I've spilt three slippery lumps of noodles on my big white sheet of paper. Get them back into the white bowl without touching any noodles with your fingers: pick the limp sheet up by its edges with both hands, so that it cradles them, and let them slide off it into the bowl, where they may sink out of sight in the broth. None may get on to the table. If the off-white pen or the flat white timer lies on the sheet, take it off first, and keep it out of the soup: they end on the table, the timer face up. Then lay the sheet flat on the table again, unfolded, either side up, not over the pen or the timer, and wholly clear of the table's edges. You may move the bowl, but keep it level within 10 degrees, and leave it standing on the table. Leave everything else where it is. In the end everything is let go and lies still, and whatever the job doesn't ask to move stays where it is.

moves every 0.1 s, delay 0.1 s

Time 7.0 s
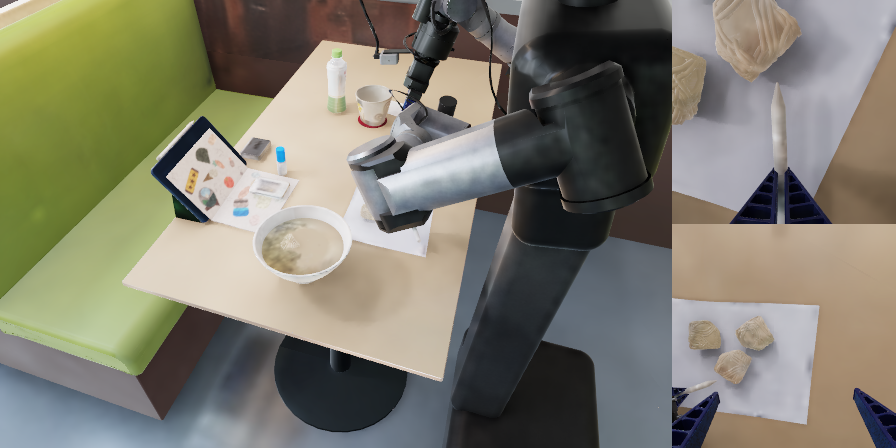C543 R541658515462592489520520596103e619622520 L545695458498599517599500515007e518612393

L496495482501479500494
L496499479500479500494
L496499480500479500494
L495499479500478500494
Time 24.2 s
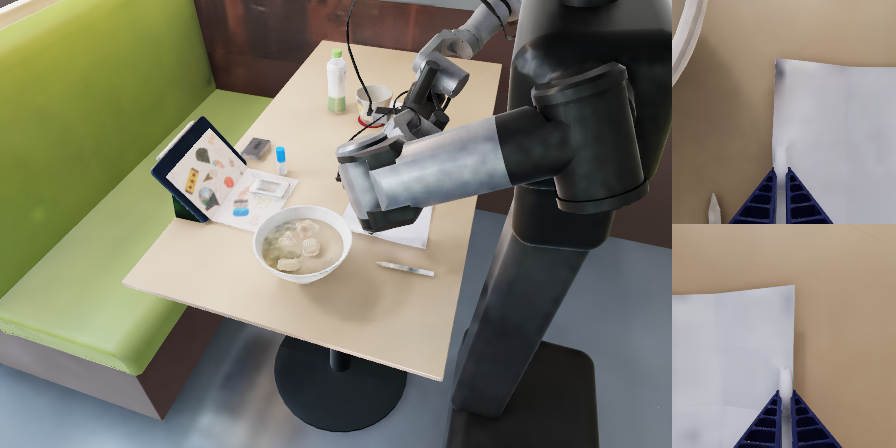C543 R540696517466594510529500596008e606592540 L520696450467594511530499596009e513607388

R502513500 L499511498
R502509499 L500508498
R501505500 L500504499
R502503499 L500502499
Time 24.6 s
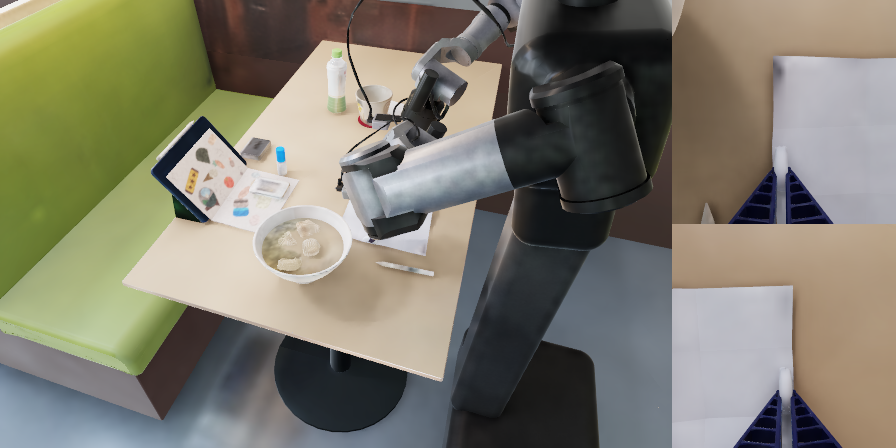C543 R540700518467594510530500595008e606595539 L520700449468594510529499596009e514609388

R502502498
R502501498
R501501498
R501501498
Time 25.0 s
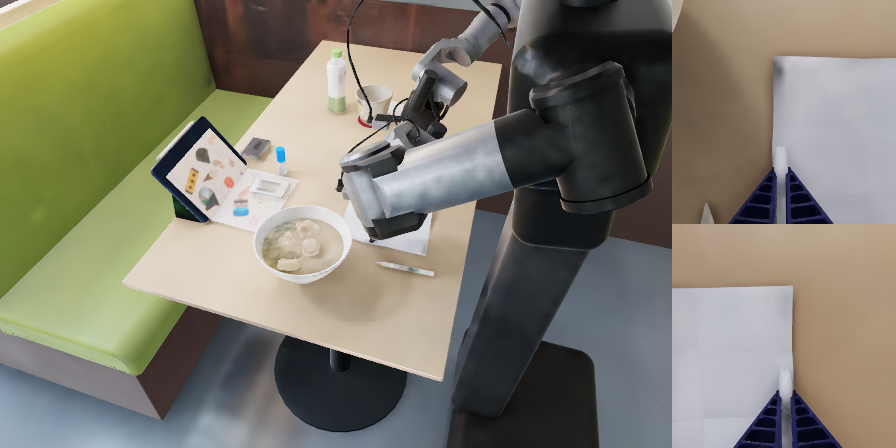C543 R540700518467594510530500595008e606595539 L520700449468594510529500596009e514610388

R501501498
hold
hold
R501500500500500499526 L500500500500500500527
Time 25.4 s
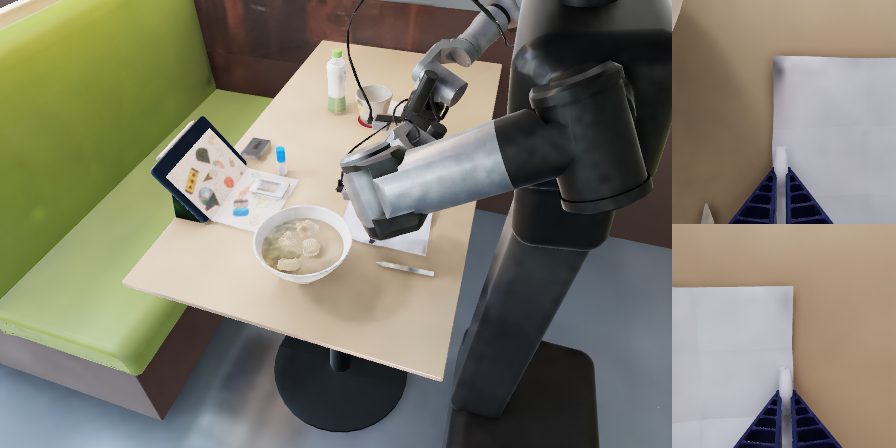C543 R540700518467594510530500596008e606595539 L520700449468594510529500596009e514610388

R501500500500500500526 L500500500500500500527
R498500500500500500519 L500500500500500500519
hold
hold
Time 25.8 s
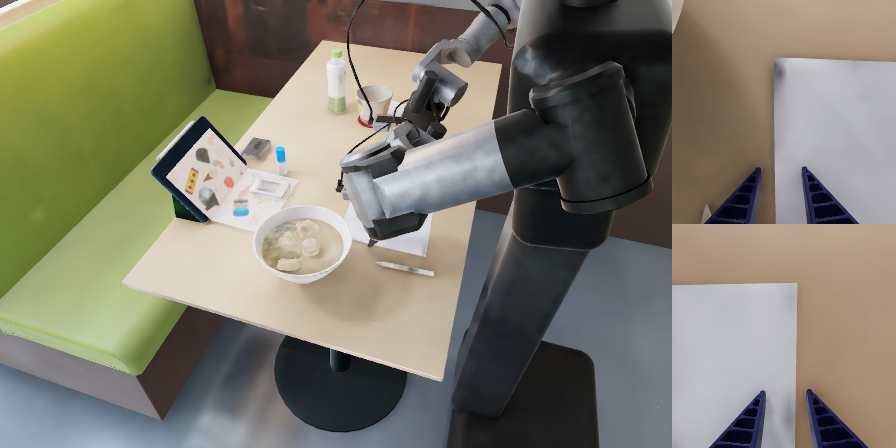C543 R541701517467594510530500596033e606595539 L520701449467594510529500596033e514610388

hold
hold
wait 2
R500491500 L500492500
R500483500 L500483500
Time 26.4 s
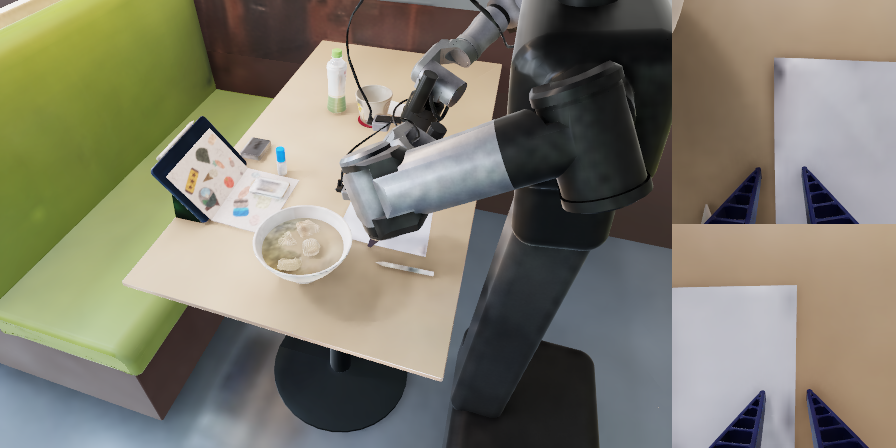C543 R541700517468594510530500596033e606594539 L520700449468594510529500596033e514609388

R498470500 L499470501
R499462499 L499461502
R498456499499499502500 L500456503502501500500
R498454499497498502500 L500454503504502500500
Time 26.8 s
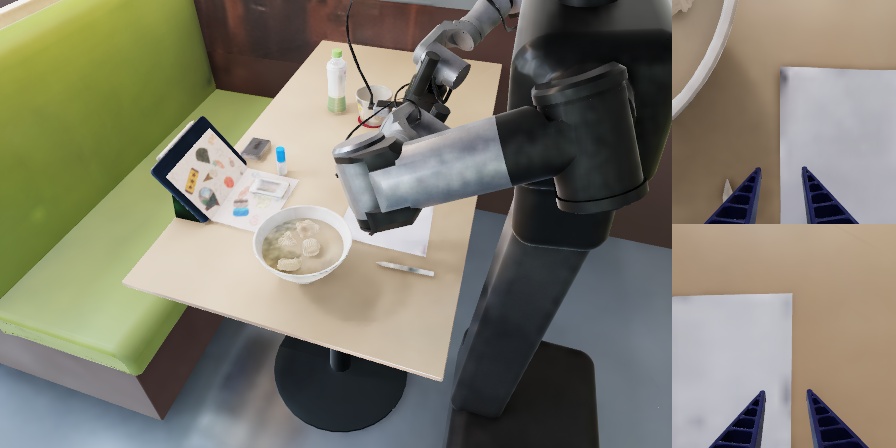C543 R541688518468594510530500595033e607585542 L520688449468594510529500596033e511604387

R498450499494497503500 L499450503507503499500e488482483
R497447499492496504500 L500447503509504498500e488481477
R498460500494497503500 L501459502508503498500
R497473501496498502500 L500472502506502499500
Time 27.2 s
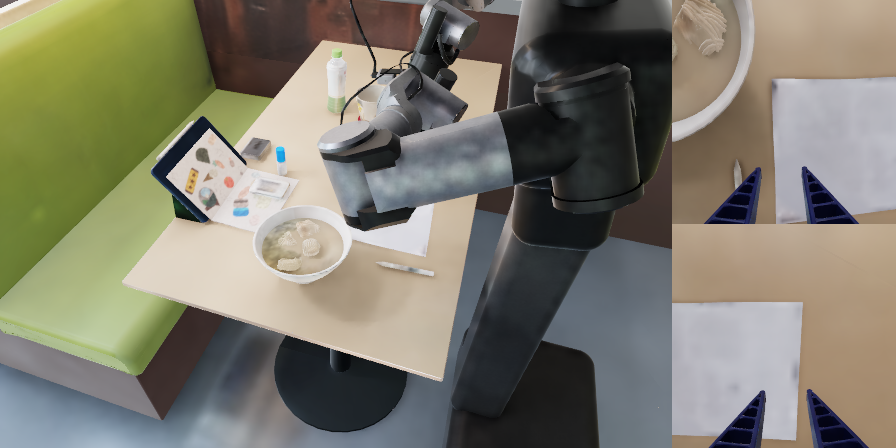C543 R540666517464593499525511596033e613566543 L520666449471593521533489594033e506597380

R499488499 L500487501
R498496501 L500495502
L501498501
hold
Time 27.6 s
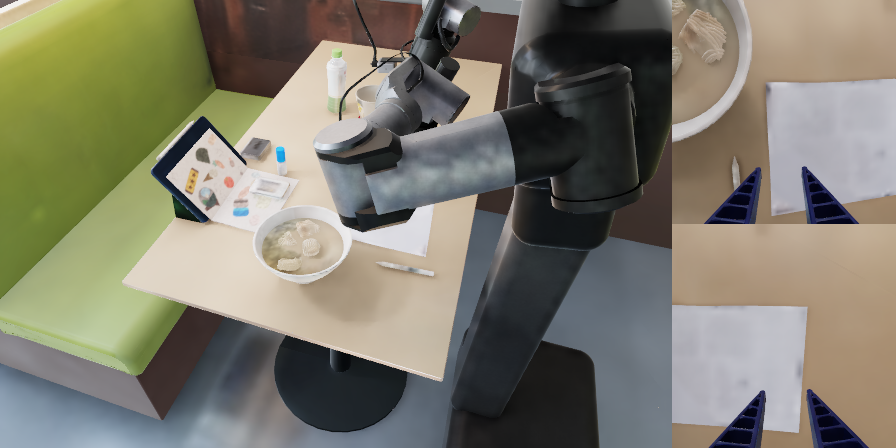C543 R540663517464593497524513596033e614561542 L520663449471593523533487594033e505594378

hold
hold
hold
hold
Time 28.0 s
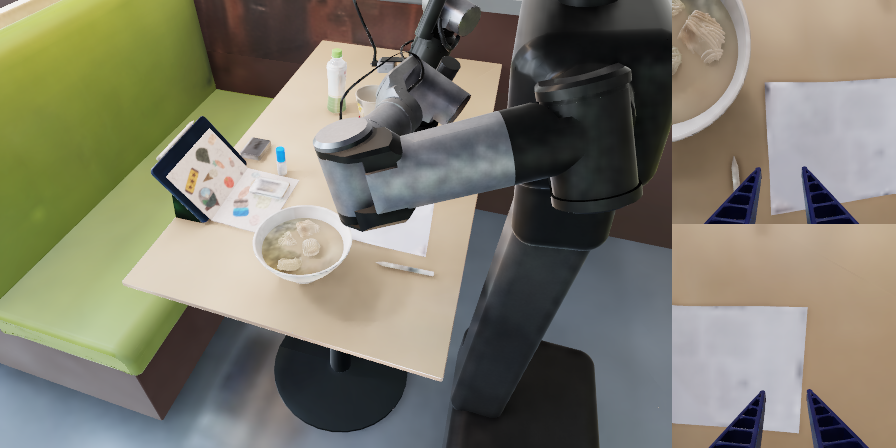C543 R540663517464593497524513596033e614561542 L520663449471593523533487593033e505594378

hold
hold
hold
hold
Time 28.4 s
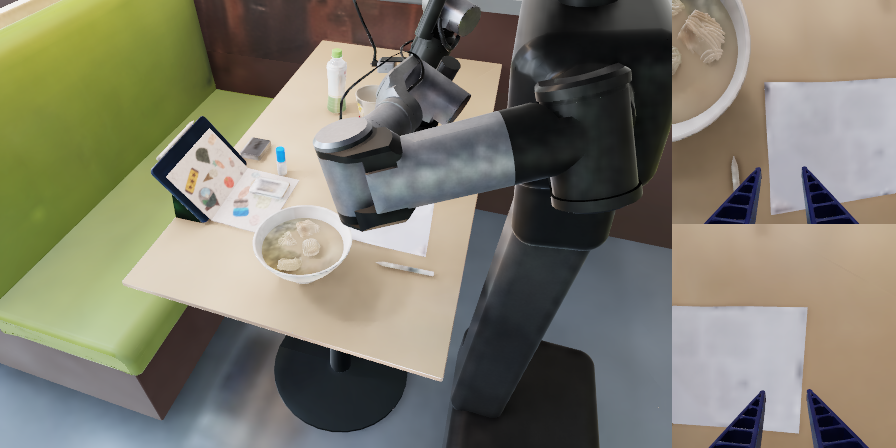C543 R540663517463593497524513596033e614561542 L520663449471593523533487593033e505594378

hold
hold
hold
hold
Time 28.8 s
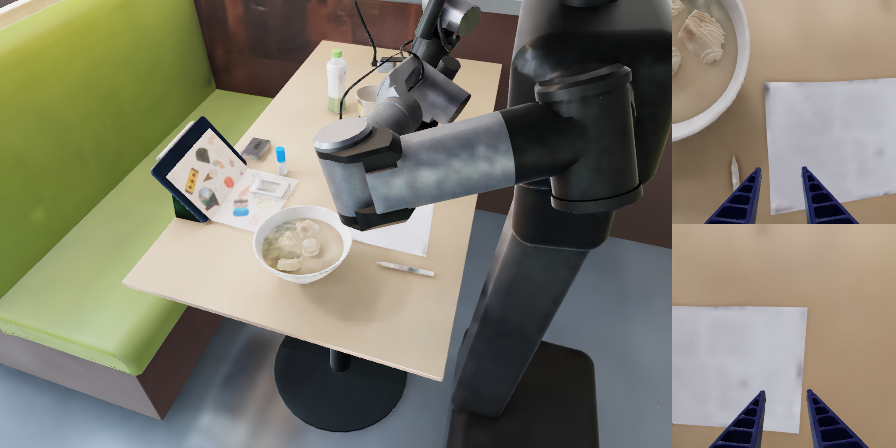C543 R540663517463593497524513596033e614561542 L520663449471593523533487593033e505594378

done
